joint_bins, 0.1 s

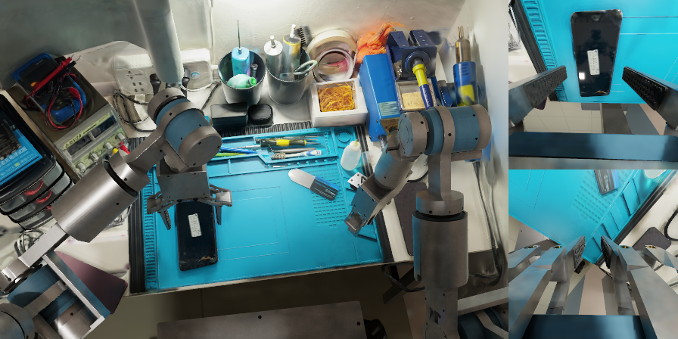R joints 123 -104 -91 -94 -14 127 -34, 361 -202 59, 0 0 -100, 57 -82 0, 28. L joints -123 -101 143 -80 -28 113 -60, 406 120 37, -14 1 -99, 0 -100 -1, 91. Camera 59 39 1000, 42 -5 -90, -11 -99 0

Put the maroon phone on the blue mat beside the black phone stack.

128 128 128 128 128 128 128 76 127 129 130 128 125 127 126 255
